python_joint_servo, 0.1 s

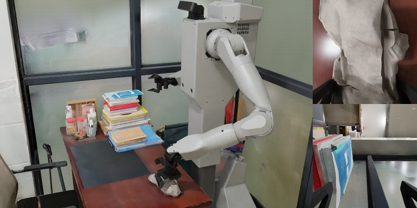R joints 59 -11 -45 107 68 47 -33, 181 -548 316, 98 21 1, -1 0 100, 90. L joints -5 48 -32 -95 -17 28 51, 372 282 25, 7 -25 -97, -97 -24 0, 81. Camera 917 1640 1004, -32 -88 -34, -94 34 0
right.servo_j([1.025, -0.201, -0.783, 1.871, 1.189, 0.823, -0.572])
right.gripper.move(0.090)
left.servo_j([-0.093, 0.843, -0.556, -1.664, -0.292, 0.494, 0.892])
left.gripper.move(0.081)

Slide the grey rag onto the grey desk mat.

right.servo_j([1.031, -0.206, -0.789, 1.874, 1.177, 0.827, -0.560])
left.servo_j([-0.027, 0.820, -0.566, -1.609, -0.302, 0.479, 0.936])
left.gripper.move(0.075)
